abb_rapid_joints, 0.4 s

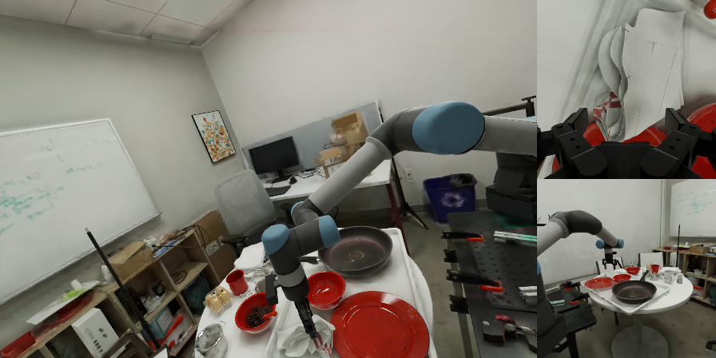R joints -179 -25 49 -113 -90 1, 841 144 103, -1 0 -100, -1 -100 0, 85. Camera 795 666 650, 2 -98 -21, -93 6 -35
MoveAbsJ [-179.3,-25.4,48.8,-113.3,-90.0,1.5], vmax, fine, tool0;
g_MoveTo 84.9;

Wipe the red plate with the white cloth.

MoveAbsJ [-179.6,-23.1,49.0,-116.0,-90.0,1.1], vmax, fine, tool0;
g_MoveTo 45.0;
